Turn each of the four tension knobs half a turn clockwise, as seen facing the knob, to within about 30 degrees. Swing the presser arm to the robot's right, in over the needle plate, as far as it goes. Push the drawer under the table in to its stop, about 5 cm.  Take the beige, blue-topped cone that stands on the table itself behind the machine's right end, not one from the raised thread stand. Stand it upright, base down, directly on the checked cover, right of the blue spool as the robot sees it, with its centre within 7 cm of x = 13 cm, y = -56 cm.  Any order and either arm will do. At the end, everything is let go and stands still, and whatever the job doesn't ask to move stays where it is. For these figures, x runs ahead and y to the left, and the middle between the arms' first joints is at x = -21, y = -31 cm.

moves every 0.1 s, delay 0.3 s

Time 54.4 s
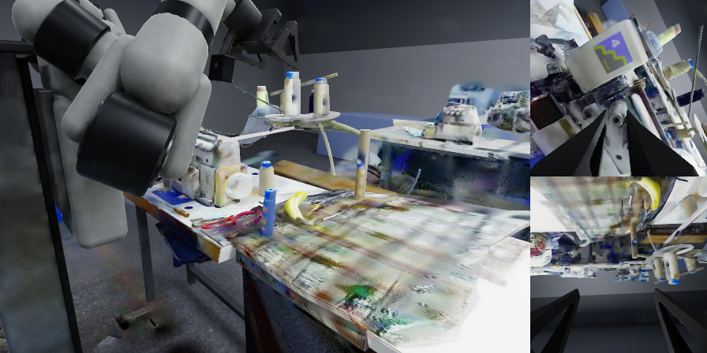C517 R508501416558562553435497576089e467521331 L437554526551525582560421486033e385470504

hold
hold
L495498496496497495500
L491496492493493490500
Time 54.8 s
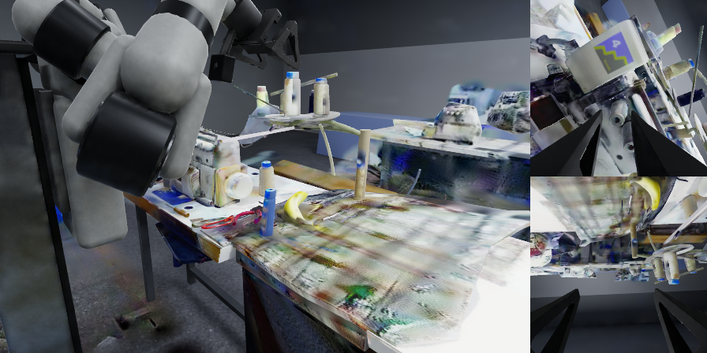C517 R508501416558562553435497576089e467521331 L437555526550526583561422487034e383469504

L492497492493494491500
L493496494493493490500
L491496492491492488500
L492497493493493491500
L492496498492493492500
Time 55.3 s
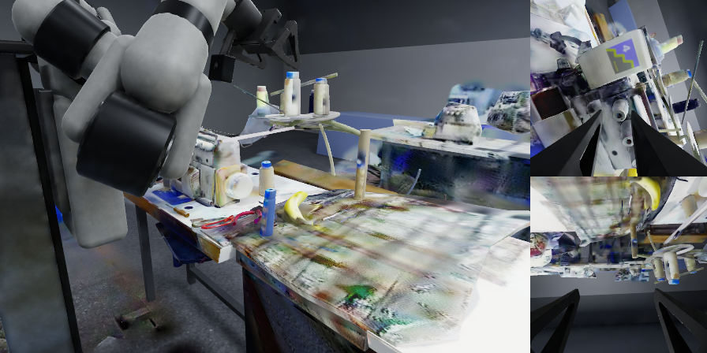C517 R508501416558562553435497576089e467521331 L433554523547527584552415499034e378468503

L491496500488491490500
L490494504486490489500
L487497506485490490500
L488497508486490490495
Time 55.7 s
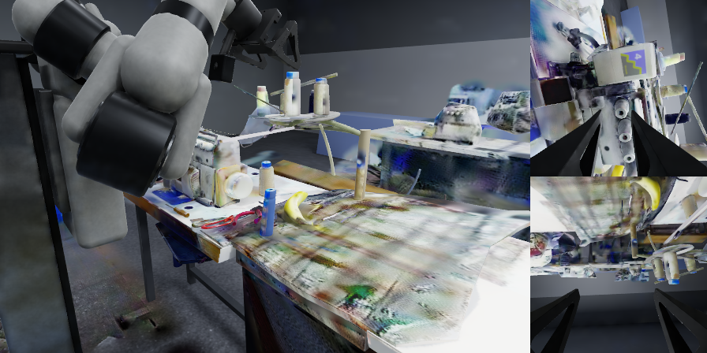C517 R508501416558562553435497576089e467521331 L431552522541532585539409516034e370466500

L489498509487490490495
L493499506491493494494
L492502507492494495490
L492505509491493494490
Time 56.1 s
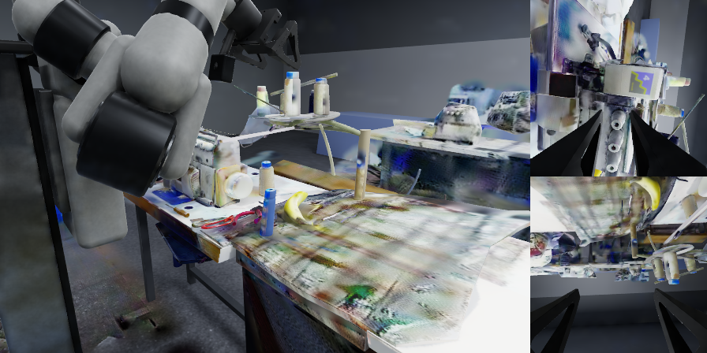C517 R508501416558562553435497576089e467521331 L426551525535545582523411539030e359461493

L490503513492492494495
L490505511493493495492
L492506511494494494495
L493507511494494495500
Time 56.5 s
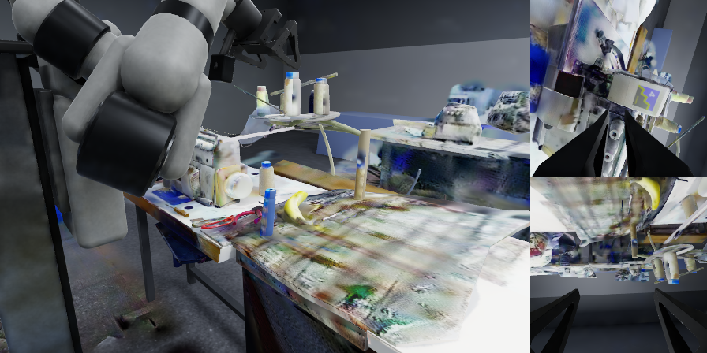C517 R508501416558562553435497576089e467521331 L422553528531553579514415551018e353461489

L492508511493494495500
L494506508495496496500
L492509508495496497495
L494510508495497497495
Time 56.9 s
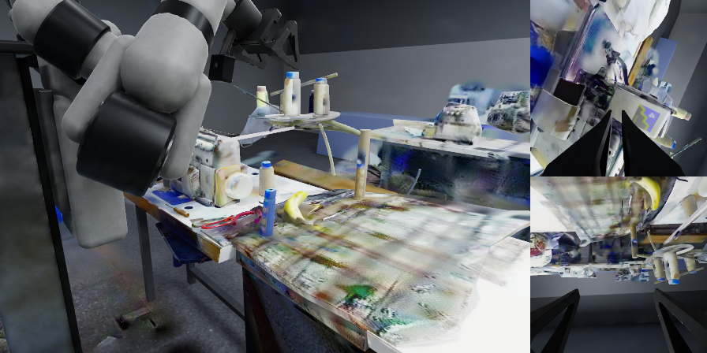C517 R508501416558562553435497576089e467521331 L420555532529556578504418558012e350461487

L492510511496496496495
L493510510496497496500
L493511511495497496500
L494510511496497496500
